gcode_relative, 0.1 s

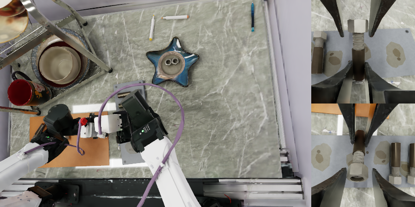R 286 -8 89, -9 72 -68, 98 17 5, 46. L 279 43 69, 5 -96 -29, -100 -7 6, 20. Camera 304 -194 707, 10 15 -98, 3 -99 -14

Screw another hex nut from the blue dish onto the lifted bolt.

T1 G91 G1 X-0.6 Y-0.4 Z0.3 A0.4 B-6.8 C6.5 S45.6
T2 G91 G1 X0.0 Y0.0 Z0.0 A0.0 B0.0 C0.0 S0.0
